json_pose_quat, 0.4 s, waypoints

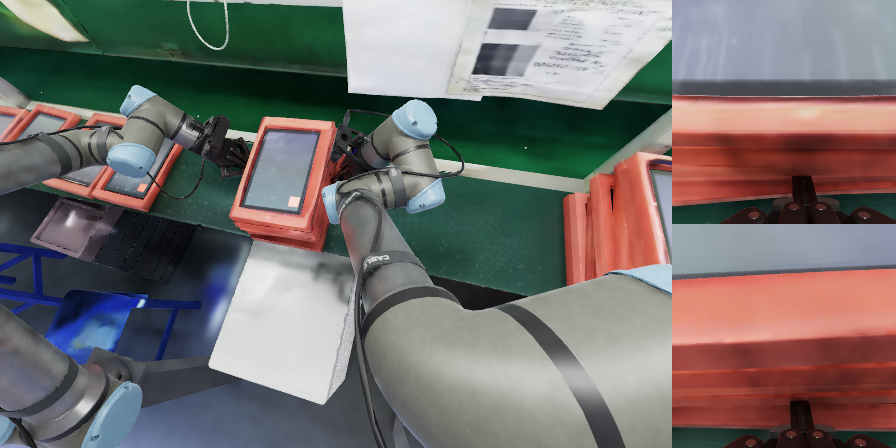R 644 -27 65, -4 61 -79, 100 5 -1, 0. L 630 205 68, 3 -61 -79, -100 -6 0, 0. Camera 274 -212 739, 34 21 -92, 25 -96 -12
{"right": {"position": [0.644, -0.027, 0.065], "rotation": [0.236, -0.655, -0.684, -0.219], "gripper": 0.000}, "left": {"position": [0.630, 0.205, 0.068], "rotation": [0.222, 0.688, -0.651, 0.234], "gripper": 0.000}}

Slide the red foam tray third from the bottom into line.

{"right": {"position": [0.648, -0.021, 0.067], "rotation": [0.239, -0.646, -0.690, -0.222]}, "left": {"position": [0.632, 0.207, 0.070], "rotation": [0.223, 0.690, -0.646, 0.239]}}
